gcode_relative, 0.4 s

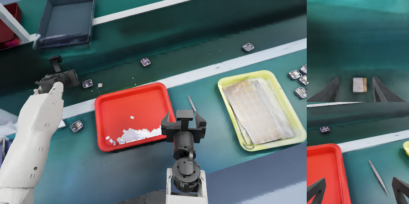R 443 -240 129, 92 2 -38, 3 -100 2, 89. L 650 270 31, 68 22 -70, 31 -95 0, 44. Camera 227 -199 677, 43 10 -90, 7 -99 -7

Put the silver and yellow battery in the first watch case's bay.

T2 G91 G1 X-1.9 Y-5.5 Z-16.7 A0.0 B0.5 C0.5 S45.6
